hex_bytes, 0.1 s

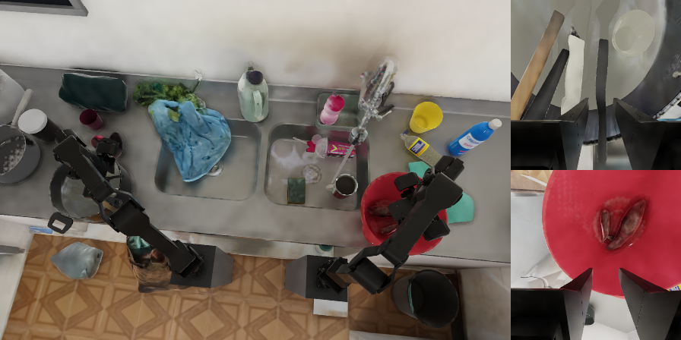R 466 894 178, 29 95 -8, -27 16 95, 31. L -505 1000 322, -1 100 0, 9 0 100, 30. Camera 1240, -1 94 33, 100 1 0

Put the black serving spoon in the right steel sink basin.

800800800800800800A27800800800800800800FFF
